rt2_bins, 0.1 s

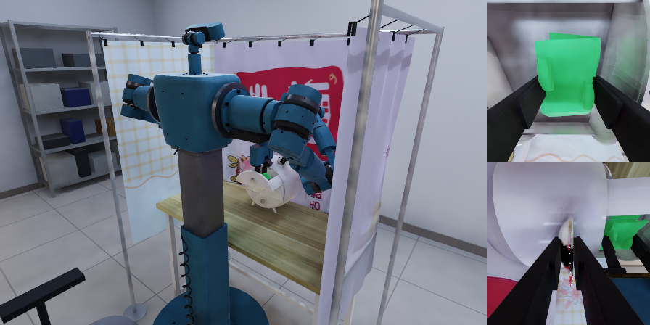R 464 -79 270, 0 53 -85, -100 0 0, 12. L 354 -22 216, 0 4 -100, -100 -5 0, 50. Camera -692 -782 750, 72 60 -34, 64 -77 0

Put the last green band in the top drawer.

0 128 128 128 128 128 128 227 128 127 127 126 128 128 94
